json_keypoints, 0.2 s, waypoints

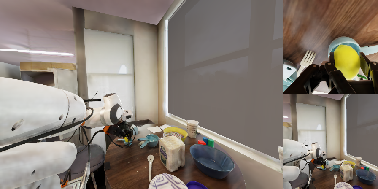R 384 139 55, 32 21 -92, -55 83 -1, 47. Camera 215 -456 400, 44 90 -6, 90 -44 -2
{"arm": {"points": [345.8, 114.5, 165.8, 402.7, 111.7, 55.1, 365.9, 167.1, 54.8]}}

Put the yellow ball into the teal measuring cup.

{"arm": {"points": [349.2, 114.6, 161.5, 410.7, 105.2, 50.7, 365.0, 174.9, 50.8]}}
